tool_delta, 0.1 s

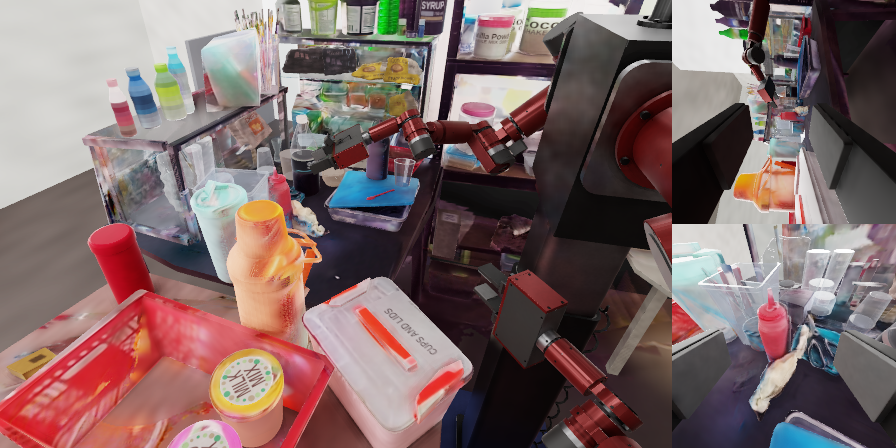R -61 470 989, -90 43 -2, -1 3 100, 77. L 280 518 554, -37 -1 93, 4 100 3, 43. Camera 675, -1 57 82, 100 1 0

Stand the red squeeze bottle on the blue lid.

R509486544505499494501 L500500500500500500499
